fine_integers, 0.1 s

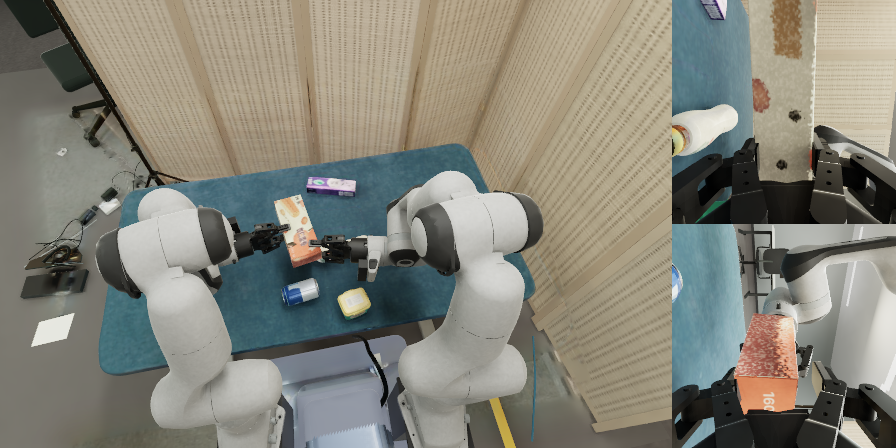R 402 42 190, 14 99 0, -2 0 100, 57. L 474 126 180, 25 -97 -2, 2 -1 100, 39. Camera -168 11 1176, 55 -3 -83, -9 -100 -2
40234,4195,19003,1264,21392,21467,5682,47424,12569,18028,15755,2093,1855,3910

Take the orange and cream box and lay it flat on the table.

40215,3989,18720,1519,21480,21449,8459,47509,12545,18157,15650,1964,1924,32
